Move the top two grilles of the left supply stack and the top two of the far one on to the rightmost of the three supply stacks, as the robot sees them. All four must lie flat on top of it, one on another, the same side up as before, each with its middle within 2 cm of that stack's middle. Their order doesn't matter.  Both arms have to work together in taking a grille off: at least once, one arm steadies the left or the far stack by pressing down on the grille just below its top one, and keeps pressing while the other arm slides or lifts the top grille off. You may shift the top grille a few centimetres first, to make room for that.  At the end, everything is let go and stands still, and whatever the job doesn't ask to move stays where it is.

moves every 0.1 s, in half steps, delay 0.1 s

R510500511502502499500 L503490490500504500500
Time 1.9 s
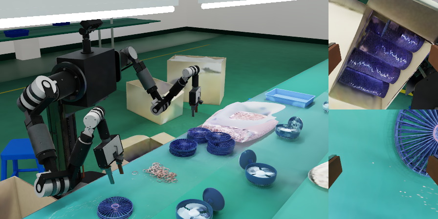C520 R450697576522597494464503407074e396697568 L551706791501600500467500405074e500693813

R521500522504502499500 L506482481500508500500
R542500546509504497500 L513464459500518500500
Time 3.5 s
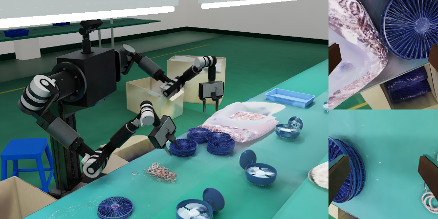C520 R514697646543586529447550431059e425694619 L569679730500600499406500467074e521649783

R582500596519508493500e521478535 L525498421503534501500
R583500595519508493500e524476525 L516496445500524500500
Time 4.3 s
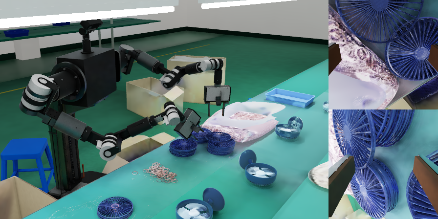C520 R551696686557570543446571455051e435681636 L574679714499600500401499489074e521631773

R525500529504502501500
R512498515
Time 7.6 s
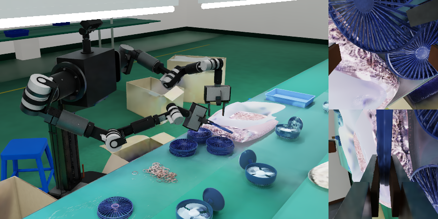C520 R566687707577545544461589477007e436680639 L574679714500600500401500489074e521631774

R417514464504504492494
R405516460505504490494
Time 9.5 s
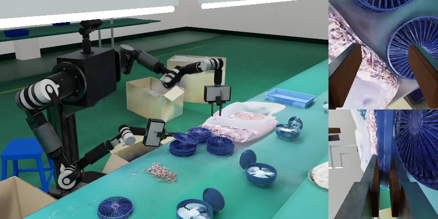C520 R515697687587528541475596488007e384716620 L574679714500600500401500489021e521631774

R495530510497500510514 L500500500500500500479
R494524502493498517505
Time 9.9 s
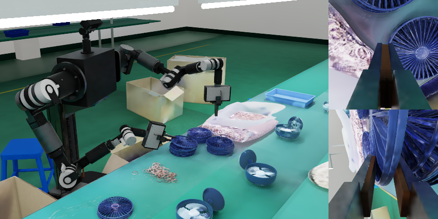C520 R514703688584538539466593484017e386715622 L574679714500600500401500489000e521631774

R487504494498500505500 L500514506500502500500
R479498489 L501526515
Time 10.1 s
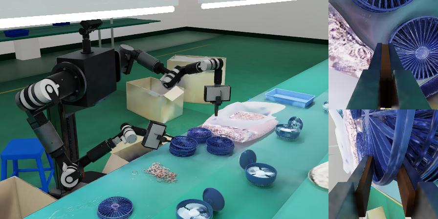C520 R513704688583540539464592483019e386715623 L574680715500600499401500490000e521632775

R469500486 L503540525502504499500
R464500483 L502550529502506499500
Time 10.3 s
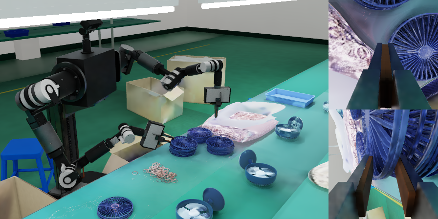C520 R511704687583540539464592483019e384716622 L574683716500600500400500490000e522635776

R478500499501502502500 L502554529500506500500
R495500517501504502500 L503554531500506500500
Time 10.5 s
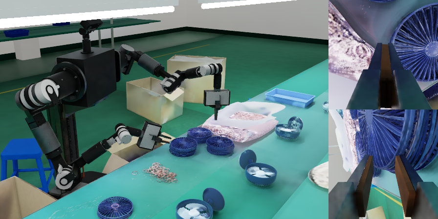C520 R507704685583540539464592483019e381716621 L575688720500600500400500493000e522641779

R507494544499508503507 L501552527
R516492567498512505507 L501550521500504500500
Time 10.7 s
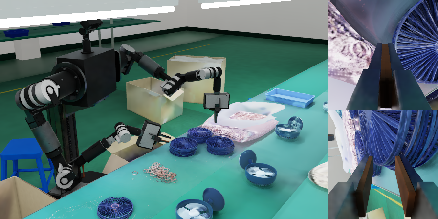C520 R508704689584542535462591483024e382716629 L575695723500600500400500495000e522647783

R526490589499514504500 L501544515
R534490600499514504500 L501540508
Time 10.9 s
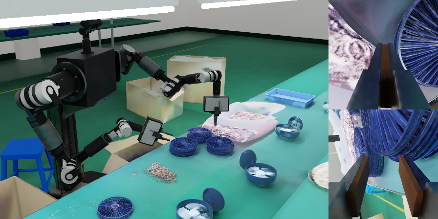C520 R510703696585543531460590485026e383714638 L575699725501600500400500496000e522650785

R533490592499510504500e543464578 L499534504
R529490581499508504500e552466549 L499528503
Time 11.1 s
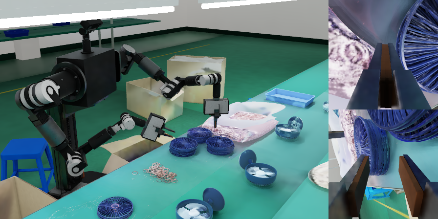C520 R515702709585545526456589487026e387709651 L575704725500600500400500496000e521652786

R522492554499506503500 L500516500
R514492533500504500500 L500504500
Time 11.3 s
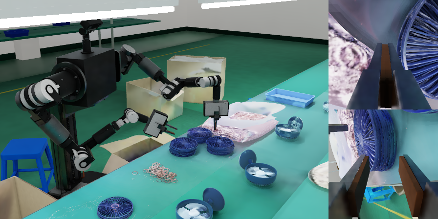C520 R517702715585547524455588488026e391706655 L575706725500600500400500496000e521653786

R505496515e523494492
R499498504e520502480
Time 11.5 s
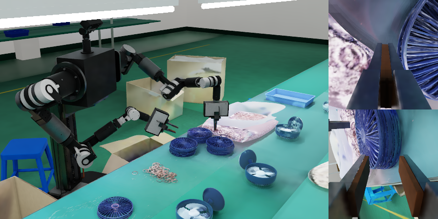C520 R518701717585547523455589488026e392705656 L575706725500600500400500496000e521653786

hold
hold
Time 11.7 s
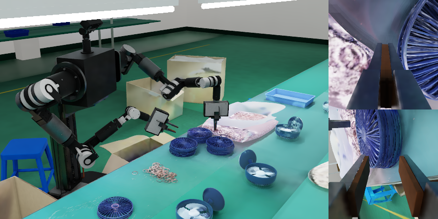C520 R518701717586546523455589488026e394705654 L575706725500600500400500496000e521653786

hold
L500508500
L500514500
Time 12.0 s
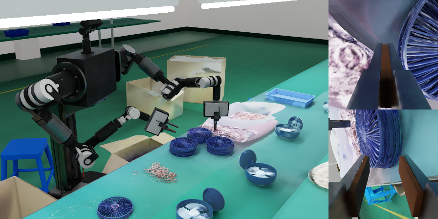C520 R518701717586546523455589488026e394705654 L575706725500600500400500496000e521653786

L498516501
L498516501
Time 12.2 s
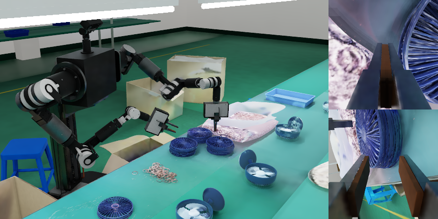C520 R518701717586546523455589488026e394705654 L575708725500600500400500496000e521654786

L489510500
L481502500
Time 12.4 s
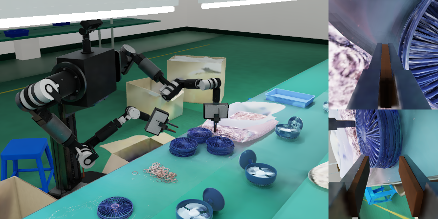C520 R518701717586546523455589488026e394705654 L574709725500600500400500496000e520656786

L477500500
L472500499
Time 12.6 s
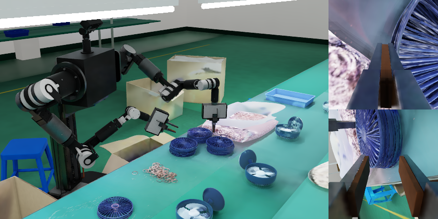C520 R518701717586546523455589488026e394705654 L572709725500600500400500496000e520657787

L470502498
L471502498
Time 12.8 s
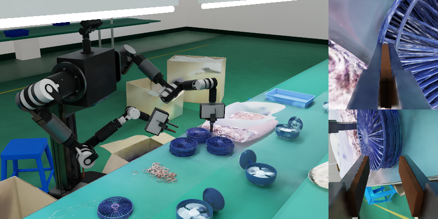C520 R518701717586546523455589488026e394705654 L568709725500600500400500496000e519660788

L474500499
L478500499e500508511
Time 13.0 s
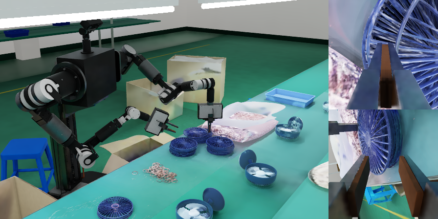C520 R518701717586546523455589488026e394705654 L566709725500600500400500496000e518662788

L496502499e505496509
L511502502
